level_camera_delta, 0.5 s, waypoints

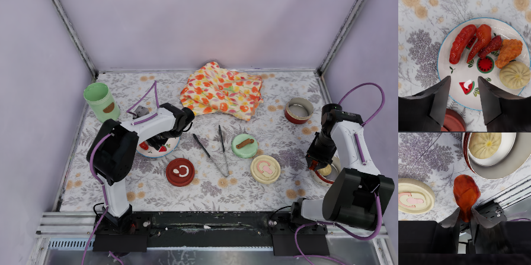R 390 816 354, 16 99 2, 80 -12 -59, 18. L -197 852 488, -67 67 33, 44 1 90, 47. Camera 937, -1 86 52, 100 2 0

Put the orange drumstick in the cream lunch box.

R559495505493509502482 L499499502501500501501
